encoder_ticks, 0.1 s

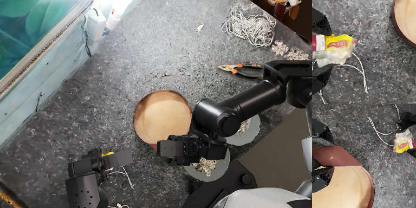R joints -34 -46 59 -132 -105 60 -64, 279 -50 92, 30 28 -91, 67 -74 -1, 45. L joints -60 44 -84 -106 -23 34 -78, 420 149 58, 0 0 -100, -85 52 0, 63. Camera 303 -12 1103, 12 -13 -98, -73 -69 0
1661,1523,2725,549,850,2725,1317,45,1360,2547,1090,839,1781,2435,1155,63

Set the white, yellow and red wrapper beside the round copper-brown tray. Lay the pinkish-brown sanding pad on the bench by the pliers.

1753,1361,2643,473,896,2669,1405,0,1362,2539,1088,770,1763,2533,1121,52
